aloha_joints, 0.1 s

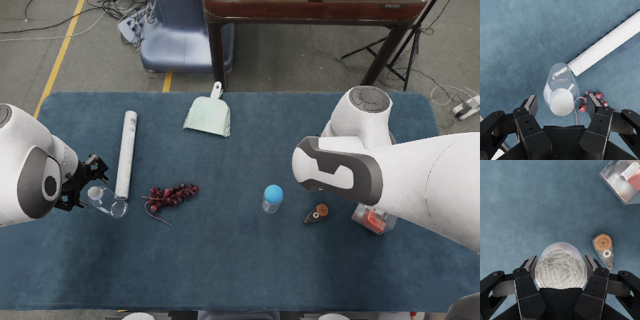R joints 22 -1 -20 -151 -1 150 35, 430 -235 124, 1 0 -100, -97 -22 -1, 57. L joints 7 -22 11 -161 7 139 -90, 346 354 185, 0 0 -100, 84 -54 0, 63. Camera 123 -17 865, 41 1 -91, 1 -100 -1
[0.115, -0.387, 0.195, -2.807, 0.115, 2.425, -1.577, 0.74, 0.383, -0.018, -0.353, -2.636, -0.014, 2.626, 0.603, 0.67]

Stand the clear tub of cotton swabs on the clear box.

[0.121, -0.472, 0.189, -2.772, 0.118, 2.304, -1.576, 0.87, 0.353, -0.087, -0.389, -2.677, -0.063, 2.593, 0.415, 0.21]
